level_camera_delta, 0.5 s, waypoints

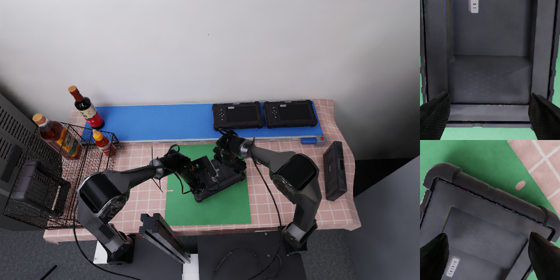R 61 902 420, 6 100 6, 79 -1 -61, 69. L -71 905 355, 19 98 8, 45 -1 -89, 69. Camera 965, -2 86 51, 100 2 0

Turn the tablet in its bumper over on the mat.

R545495505483523536431 L462503446490496458431
